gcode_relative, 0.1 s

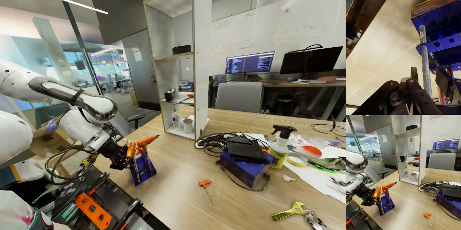R 316 45 135, 31 -48 -82, 79 61 -6, 26. Camera 146 -367 552, 72 55 -42, 56 -82 -10

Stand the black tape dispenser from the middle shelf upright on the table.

G91 G1 X0.0 Y0.0 Z0.0 A0.0 B0.0 C0.0 S26.1
